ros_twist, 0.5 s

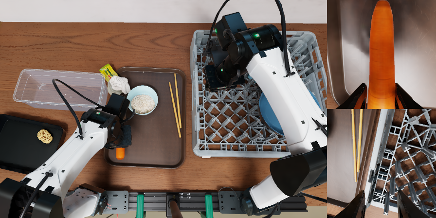R 341 -116 210, 8 16 -98, 21 -97 -14, 30. L 201 187 55, 1 0 -100, 7 -100 0, 26. Camera 63 34 792, 33 0 -94, 0 -100 0

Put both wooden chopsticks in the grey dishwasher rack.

right_twist: {linear: {x: 0.012, y: 0.177, z: -0.134}, angular: {x: -0.16, y: 0.11, z: -0.03}}
right_gripper: {position: 0.030}
left_twist: {linear: {x: 0.017, y: 0.224, z: 0.089}, angular: {x: 0.01, y: 0.01, z: 0.94}}
left_gripper: {position: 0.008}
